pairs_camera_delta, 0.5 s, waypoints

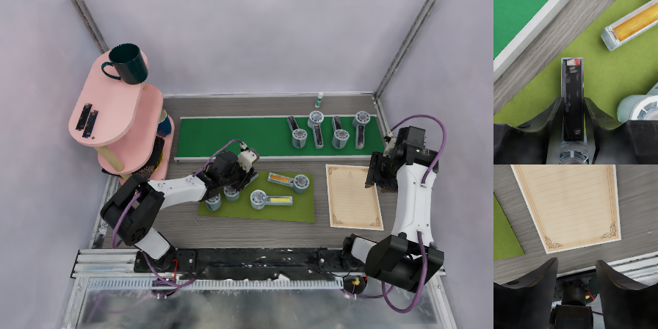R 406 66 853, 11 19 98, 96 25 -16, 43. L -3 47 1007, 59 -15 79, 67 64 -38, 22. Camera 966, -2 -49 -87

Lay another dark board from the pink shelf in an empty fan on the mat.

R: position x=+0 y=+0 z=+0 rotation rx=+0.0 ry=+0.0 rz=-0.1 grip=+1 | L: position x=-2 y=-2 z=-1 rotation rx=+0.0 ry=-0.4 rz=-0.4 grip=-13
